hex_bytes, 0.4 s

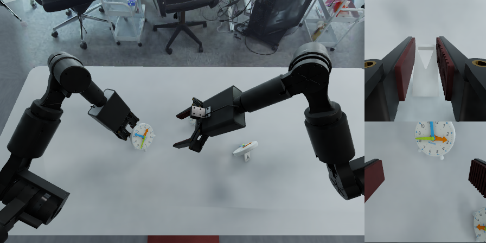R -10 536 243, -64 77 5, 8 0 100, 86. L -160 683 287, 31 95 -10, 43 -5 90, 22. Camera 740, 1 89 46, 100 -1 0

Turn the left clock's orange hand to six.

80B7FF9DF8008008000004B17CB8A76B14D7432FFF
